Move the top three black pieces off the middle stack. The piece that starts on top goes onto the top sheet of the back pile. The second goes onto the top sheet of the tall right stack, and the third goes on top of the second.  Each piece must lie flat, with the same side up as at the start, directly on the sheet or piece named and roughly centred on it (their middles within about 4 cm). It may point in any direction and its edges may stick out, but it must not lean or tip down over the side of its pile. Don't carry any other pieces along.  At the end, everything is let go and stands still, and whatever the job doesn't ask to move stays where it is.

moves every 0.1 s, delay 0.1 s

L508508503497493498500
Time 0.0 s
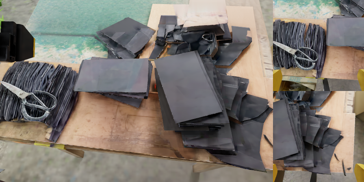C562 R569567299502588547600502492093 L431564311502588548600501495093

L515517507494485496500
L521525510492479495500
L520529513491474494500
L517528514491470495500
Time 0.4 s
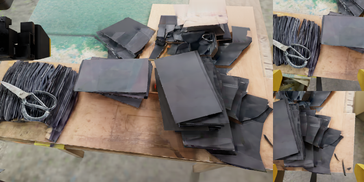C562 R569567299502588547600502492093 L437569313502591542600497503093

L516526514492469495500
L516526514493468495500
L516527513493468496500
L516527513492468496500
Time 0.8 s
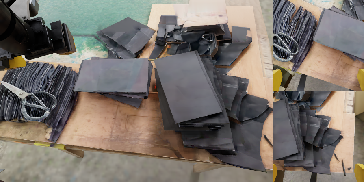C562 R569567299502588547600502492093 L444578317498595533596493529093

L517528513492469496500
L517527513492469496500
L517524513493470496500
L518522514493470495500
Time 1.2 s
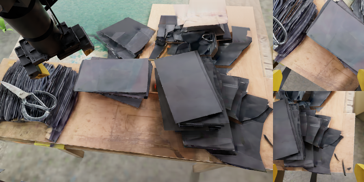C562 R569567299502588547600502492093 L451588321495598520584493554093

L518521515494470495500
L520521514493471495500
L522523513492472494500
L523523513492472493500
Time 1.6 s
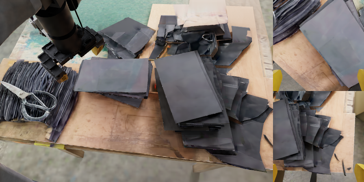C562 R569567299502588547600502492093 L455597325494599511566496575093

L523525512491472493500
L523525512491472492500
L523525512490472492500
L522525511490473492500
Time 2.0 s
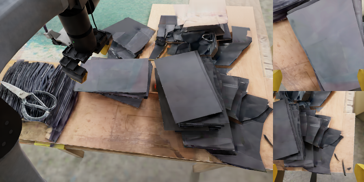C562 R569567299502588547600502492093 L461606331498600502544499590093

L520523510491475493500
L516518506492480494500
L513514505493484495500
L511512505495488496500
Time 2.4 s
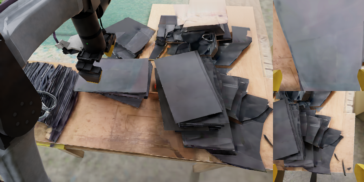C562 R569567299502588547600502492093 L465614334504600495523504597093

L509511505495491497500
L507511503495493498500
L506509502495494498500
L505509501496495498500
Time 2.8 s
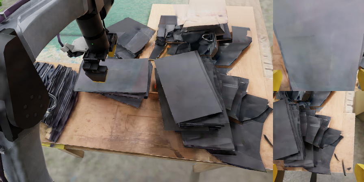C562 R569567299502588547600502492093 L467617337506600494515505599093

L505508501496495498500
L505509502496495499500
L505508500495496499500
L504506499496497499500
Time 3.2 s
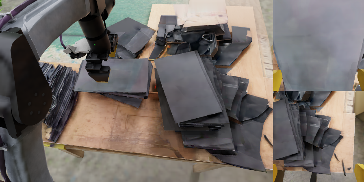C562 R569567299502588547600502492093 L468620338508599493511506599093

L503503497496498499500
L502501497496499499500
L502501496496499499500
L502501496496499499500
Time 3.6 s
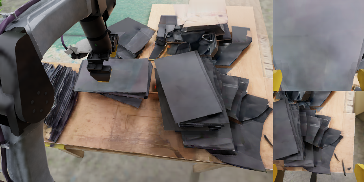C562 R569567299502588547600502492093 L468620339508599493510506599093

L501502494496499500500
L500501493496499500500
L499500493496500501500
L499500494497500501500
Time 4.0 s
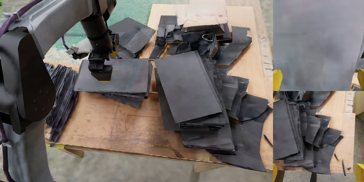C562 R569567299502588547600502492093 L469621339509599492509507599093

L499500495
L499500496
L499500497
hold
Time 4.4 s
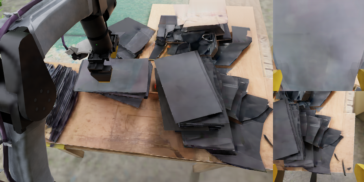C562 R569567299502588547600502492093 L469621338509599490509509599093

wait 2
L500503500
L500505500
L499508500
L499510500
L500512500
L500512502
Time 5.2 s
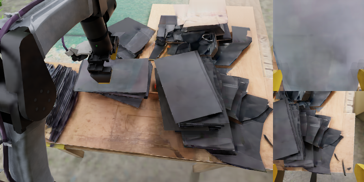C562 R569567299502588547600502492093 L468622337508599489509511599093

L501513505
L501513506
L502513507503500499500
L502513507503500499500
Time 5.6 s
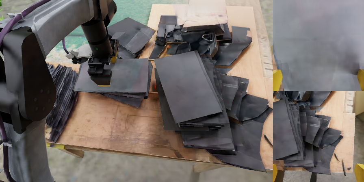C562 R569567299502588547600502492093 L468624336508599487509512599093

L500500500500500500500
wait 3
L500498501502500500500
L501495502503499499500
L501494510503499499500
L502494516503500499500
L502493517503500499500
L501498516503500499500
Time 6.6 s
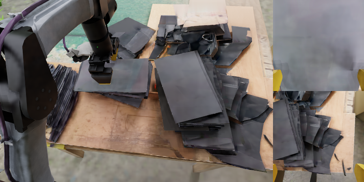C562 R569567299502588547600502492093 L469623338509599490509510599093

L500502511502500500500
L500502511
L501501511503500499500
L499502506501500500500
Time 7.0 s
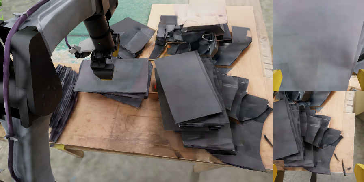C562 R569567299502588547600502492093 L470623342509599491509508599093

L498504501
L498504501
L497506499499500500500
L497508498
L497508498
L498507498
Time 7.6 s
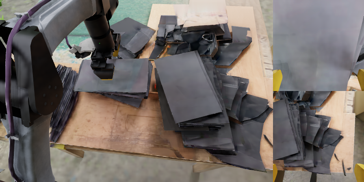C562 R569567299502588547600502492093 L470623341509599491509509599093

L498504501
L499503502
L499503502
L499503502
L499503502
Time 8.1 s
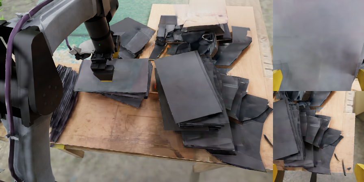C562 R569567299502588547600502492093 L470624341509599489509510599093

L500502502
L500502502
L500501502
L500501502
L500496505
L501491507503500499500
L501491510504500499500
L502491513504500499500
L503492516505500499500
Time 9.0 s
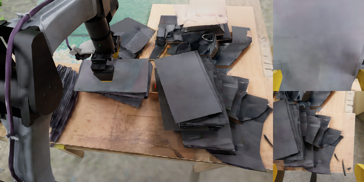C562 R569567299502588547600502492093 L470624341509599490509509599093

L502493516505500499500
L501496511
L501498508
L501497508
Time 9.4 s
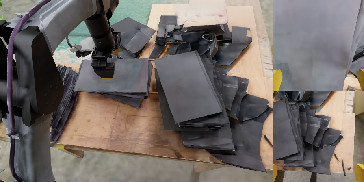C562 R569567299502588547600502492093 L470623343510599492509507599093

L500496508
L501496508
L500497507
L499499504
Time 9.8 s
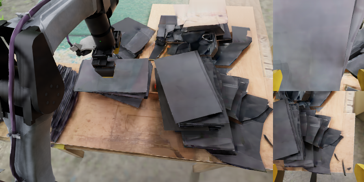C562 R569567299502588547600502492093 L471622344510599494509505599093

hold
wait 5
L500502497499501500500
L499504495498501500500
L498505493497501501500
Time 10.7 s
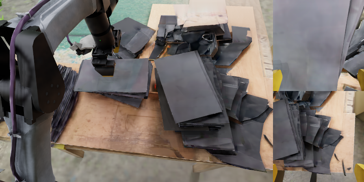C562 R569567299502588547600502492093 L470622345510599494509505599093

L498506492497500501500
L498508490496500501500
L497510488495500501500
L497510489495500501500
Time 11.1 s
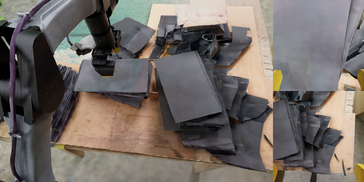C562 R569567299502588547600502492093 L470623345510599494510505599093

L498508491496500501500
L498506492496500501500
L498506492496500501500
L498506492496500501500
L498505492497500501500
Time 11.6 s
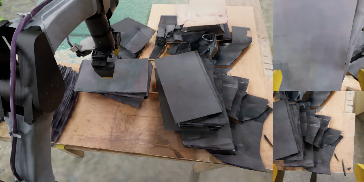C562 R569567299502588547600502492093 L470624344510599492509507599093

L498505492497500501500
L499503494
L500500497
L500498499
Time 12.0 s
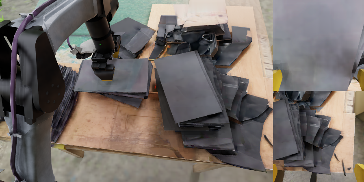C562 R569567299502588547600502492093 L470625342509599490509509599093

L500498499
hold
L500498499
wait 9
L501498500
L501498500
L501498500
L500498501
L500498501
hold
hold
L500498501
L500498501
L501498501
hold
hold
L500498501
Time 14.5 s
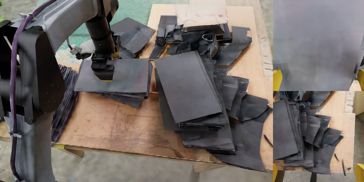C562 R569567299502588547600502492093 L469625342509599489509510599093

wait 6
L500499501500500500460
L500499501500500500460
L500500500500500500460
L500502498499500500460
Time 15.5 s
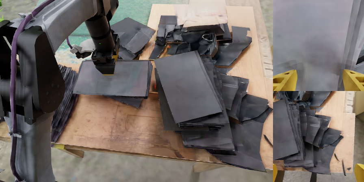C562 R569567299502588547600502492093 L470625342509599490509509599050

L500502498499500500463
L499502498499500500483
L499502498
L499502498
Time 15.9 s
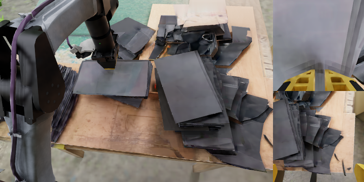C562 R569567299502588547600502492093 L470625342509599490509509599008

L500502498
L500502498
L500502498
L499502498
L499502499
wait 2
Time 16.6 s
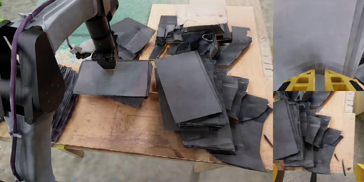C562 R569567299502588547600502492093 L470625342509599489509510599008

hold
L500494502500500500512
L500487504500500500512
L501488503501500500540
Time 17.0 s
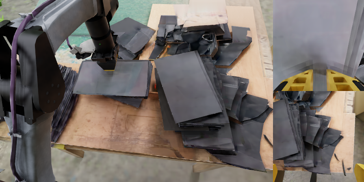C562 R569567299502588547600502492093 L469625342509599489509510599016

L501492503503501499540
L500500499502501500540
L501501498503501499538
L502497502506501498527
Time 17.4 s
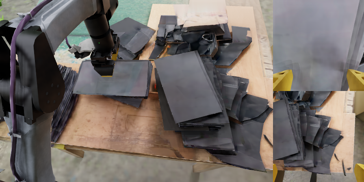C562 R569567299502588547600502492093 L469624340508599487509512599074

L503494506509502498511
L504494510509502498500
L504495512509501498500
L504496513508501498500
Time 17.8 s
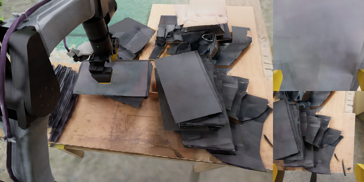C562 R569567299502588547600502492093 L469624338508599487509512599092

L503495512507501498500
L503494512507501498500
L503494511507501498500
L503494510506501498500
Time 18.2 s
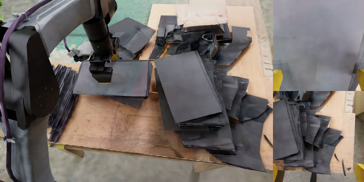C562 R569567299502588547600502492093 L469624339509599489510510599092

L502495507504501499500
L501499504
L501500502
hold
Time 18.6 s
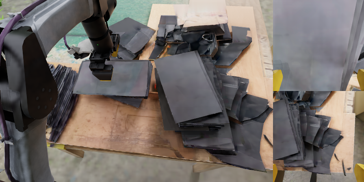C562 R569567299502588547600502492093 L469623341510599494510505599092

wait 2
L500503499499500500500
L499505497498500500500
L499507495497500501500
L498509493496500501500
L498511491495500501500
L497511490495499501500
L498511491495500501500
L498509492496500501500
L499507494497500501500
